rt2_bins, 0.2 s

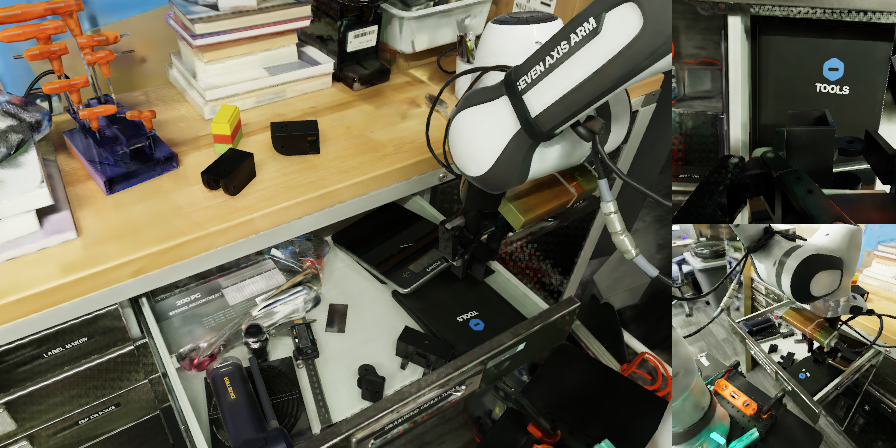R 335 -151 311, -3 1 -100, 18 98 0, 57. Camera 72 370 842, 56 -52 -64, -69 -73 0

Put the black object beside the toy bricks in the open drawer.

0 126 129 110 127 129 128 205
